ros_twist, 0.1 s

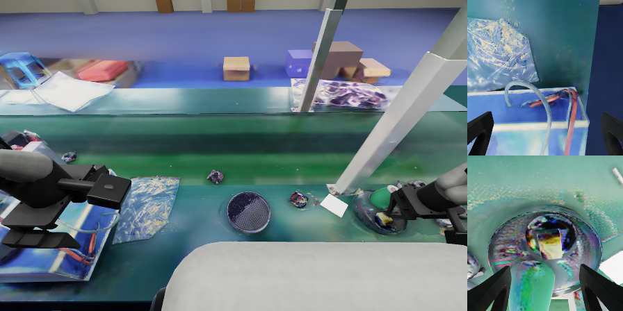R 284 -375 79, 13 0 -99, -3 100 0, 55. L 206 327 216, -1 -1 -100, -100 1 1, 89. Base. Camera 64 60 528, 69 1 -72, 1 -100 -1

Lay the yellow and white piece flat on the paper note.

right_twist: {linear: {x: 0.010, y: 0.007, z: -0.037}, angular: {x: -0.02, y: 0.09, z: 0.15}}
right_gripper: {position: 0.042}
left_twist: {linear: {x: 0.000, y: 0.000, z: 0.000}, angular: {x: 0.00, y: 0.00, z: 0.00}}
left_gripper: {position: 0.089}
cmd_vel: {linear: {x: 0.000, y: 0.000}, angular: {z: 0.00}}
